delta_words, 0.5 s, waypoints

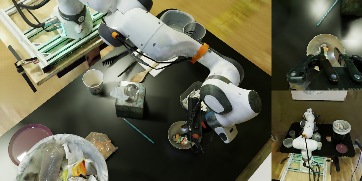R 191 1071 377, -47 88 4, 8 -1 100, 32. Camera 1168, 0 89 46, 100 0 0

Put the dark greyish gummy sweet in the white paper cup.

R right 6 down 11 near 1 tipaway 1 ccw 1 tipright 1 open 1
